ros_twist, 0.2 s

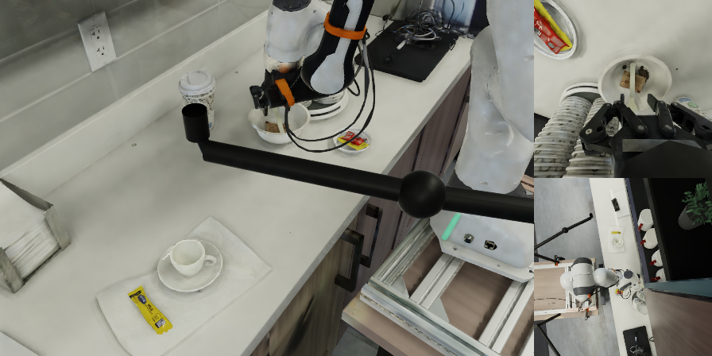R 507 -5 70, 27 -20 -94, 51 86 -3, 56. Camera -125 732 729, 49 -55 -68, -75 -66 -2

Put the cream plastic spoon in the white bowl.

twist: {linear: {x: -0.042, y: 0.029, z: 0.111}, angular: {x: 0.00, y: 0.00, z: 0.00}}
gripper: {position: 0.056}
